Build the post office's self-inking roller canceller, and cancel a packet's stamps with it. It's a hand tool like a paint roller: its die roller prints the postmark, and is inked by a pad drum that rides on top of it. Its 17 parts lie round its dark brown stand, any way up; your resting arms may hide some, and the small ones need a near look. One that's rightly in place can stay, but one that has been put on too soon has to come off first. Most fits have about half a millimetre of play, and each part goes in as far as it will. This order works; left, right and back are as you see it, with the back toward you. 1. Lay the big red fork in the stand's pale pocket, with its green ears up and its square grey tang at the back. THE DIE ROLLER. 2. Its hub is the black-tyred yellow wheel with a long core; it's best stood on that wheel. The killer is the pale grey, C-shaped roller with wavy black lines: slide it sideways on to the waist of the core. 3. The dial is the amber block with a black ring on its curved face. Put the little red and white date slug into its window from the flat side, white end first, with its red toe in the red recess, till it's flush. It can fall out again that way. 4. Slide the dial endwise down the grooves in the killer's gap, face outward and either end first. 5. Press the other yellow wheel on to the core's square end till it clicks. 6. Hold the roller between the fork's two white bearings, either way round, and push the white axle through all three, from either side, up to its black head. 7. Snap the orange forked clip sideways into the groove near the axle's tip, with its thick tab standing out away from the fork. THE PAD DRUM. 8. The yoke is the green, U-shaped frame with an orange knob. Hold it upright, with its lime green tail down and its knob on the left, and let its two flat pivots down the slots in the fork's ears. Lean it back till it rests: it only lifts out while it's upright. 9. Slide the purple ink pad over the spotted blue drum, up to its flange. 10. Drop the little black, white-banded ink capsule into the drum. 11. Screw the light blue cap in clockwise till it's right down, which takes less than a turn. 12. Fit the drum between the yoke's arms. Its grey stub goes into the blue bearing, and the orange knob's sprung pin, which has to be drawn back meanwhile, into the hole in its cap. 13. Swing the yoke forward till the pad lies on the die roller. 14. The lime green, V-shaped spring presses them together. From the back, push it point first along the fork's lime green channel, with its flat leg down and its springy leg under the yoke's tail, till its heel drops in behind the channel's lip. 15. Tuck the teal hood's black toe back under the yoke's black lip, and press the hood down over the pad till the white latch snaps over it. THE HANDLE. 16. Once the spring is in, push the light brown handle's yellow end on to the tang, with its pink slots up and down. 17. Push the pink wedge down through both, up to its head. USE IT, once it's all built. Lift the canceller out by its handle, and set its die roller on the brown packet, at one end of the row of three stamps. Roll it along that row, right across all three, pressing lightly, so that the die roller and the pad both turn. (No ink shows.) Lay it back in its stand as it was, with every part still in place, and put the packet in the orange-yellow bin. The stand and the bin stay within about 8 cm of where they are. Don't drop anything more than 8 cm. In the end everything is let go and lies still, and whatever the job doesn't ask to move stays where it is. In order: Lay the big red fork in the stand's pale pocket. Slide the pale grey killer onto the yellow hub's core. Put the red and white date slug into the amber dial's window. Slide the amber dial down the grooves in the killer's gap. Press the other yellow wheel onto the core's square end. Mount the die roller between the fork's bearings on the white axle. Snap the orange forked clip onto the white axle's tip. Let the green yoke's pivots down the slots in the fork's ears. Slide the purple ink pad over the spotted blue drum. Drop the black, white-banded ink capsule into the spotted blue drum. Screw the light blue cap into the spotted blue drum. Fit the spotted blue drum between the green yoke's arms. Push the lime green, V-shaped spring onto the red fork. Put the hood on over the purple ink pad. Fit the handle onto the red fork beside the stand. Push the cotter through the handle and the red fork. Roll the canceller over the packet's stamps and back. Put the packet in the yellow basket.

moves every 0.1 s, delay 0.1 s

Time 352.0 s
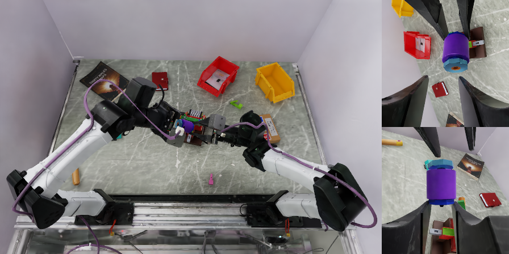C559 R505684359403502524521460589033 L495672360573563525467565432045

L495512492470482499500
L495511492470483499500
L495512491470483499500
L495511490470483498500
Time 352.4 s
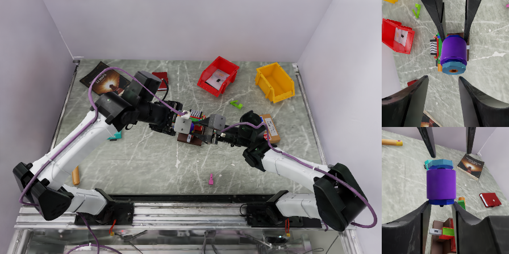C559 R505684359403502524521460589033 L495673360570567522481548414045

L495510490470483497500
L495509489469483497500
L496507489469483497500
L497507488469483497500
